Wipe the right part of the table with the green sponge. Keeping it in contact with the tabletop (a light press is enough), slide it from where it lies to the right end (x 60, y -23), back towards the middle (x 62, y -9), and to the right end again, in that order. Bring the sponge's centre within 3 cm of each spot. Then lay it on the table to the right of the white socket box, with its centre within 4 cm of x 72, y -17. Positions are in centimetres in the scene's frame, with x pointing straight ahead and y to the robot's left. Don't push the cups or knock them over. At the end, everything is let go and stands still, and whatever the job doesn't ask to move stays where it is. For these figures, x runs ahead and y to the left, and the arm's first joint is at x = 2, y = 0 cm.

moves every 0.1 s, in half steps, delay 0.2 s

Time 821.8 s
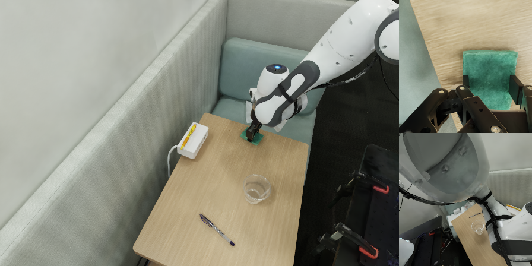C550 R561707417498600500442499418051e603551359

R378440540500464500490
R359464548501462498490
R354486552501460498490
R374522552503470500490
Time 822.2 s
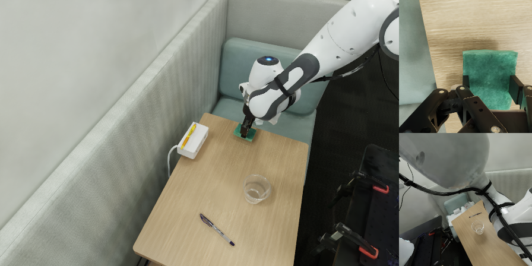C550 R548699417498600499457498410051e601551358

R395550551503480500490
R426562547504488501490
R447562542504494501490
R461542538
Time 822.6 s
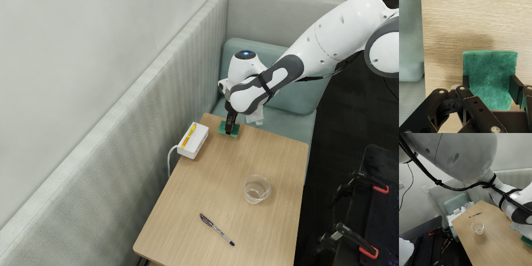C550 R535700419499600498469498405051e598558357

R469520534
R473502532
R475494529
R478494526
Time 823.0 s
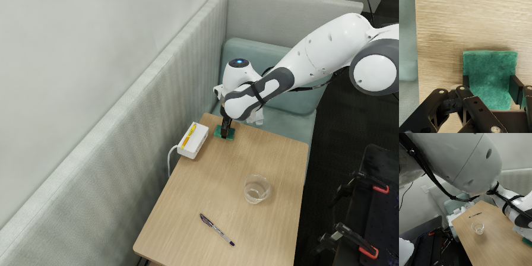C550 R532708421499600498470498405051e596568357

R480496523
R480496523
R480492523
R483494519
